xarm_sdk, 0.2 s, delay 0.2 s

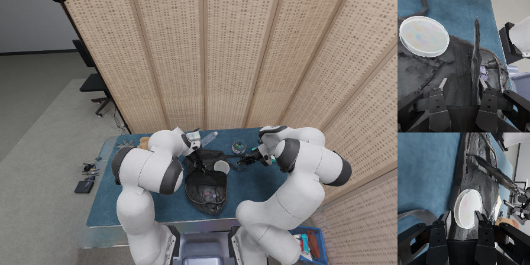R 423 -254 114, -18 79 -58, -13 57 81, 36. L 373 -1 137, -38 -54 -75, -91 5 42, 44. Camera -114 -11 1091, 64 3 -77, 1 -100 -3
right.set_servo_cartesian([423.3, -254.4, 114.0, 125.5, 0.0, -167.1])
right.set_gripper_position(359)
left.set_servo_cartesian([373.4, -0.7, 136.6, 150.9, -30.4, -77.2])
left.set_gripper_position(436)

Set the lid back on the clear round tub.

right.set_servo_cartesian([441.3, -246.8, 94.1, 119.0, 0.0, -167.2])
right.set_gripper_position(360)
left.set_servo_cartesian([373.2, -0.9, 136.8, 150.8, -30.4, -77.1])
left.set_gripper_position(437)
